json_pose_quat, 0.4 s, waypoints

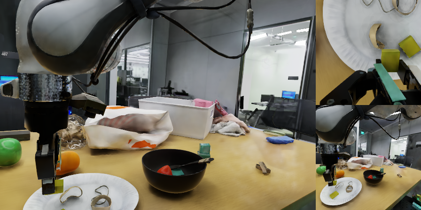R 493 314 59, 0 -2 -100, -89 46 0, 26. Camera 97 478 279, 62 -77 -13, -77 -63 6
{"arm": {"position": [0.493, 0.314, 0.059], "rotation": [0.005, 0.519, -0.855, 0.006], "gripper": 0.026}}

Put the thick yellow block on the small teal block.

{"arm": {"position": [0.471, 0.239, 0.131], "rotation": [0.002, 0.472, -0.882, -0.001], "gripper": 0.000}}
